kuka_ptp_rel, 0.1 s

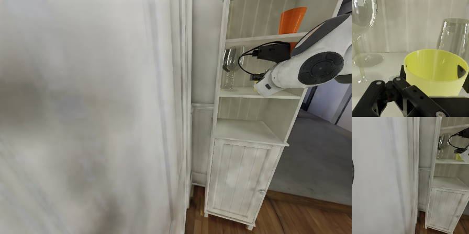R joints -1 -7 23 -140 -122 130 -35, 616 107 327, 93 -33 -13, -34 -94 0, 72. Camera 21 557 382, 92 -2 -38, -3 -100 -3

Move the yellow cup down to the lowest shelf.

PTP_REL {A1 0.05, A2 -0.01, A3 -0.05, A4 -0.01, A5 0.00, A6 0.01, A7 0.01}
GRIP(32.5)
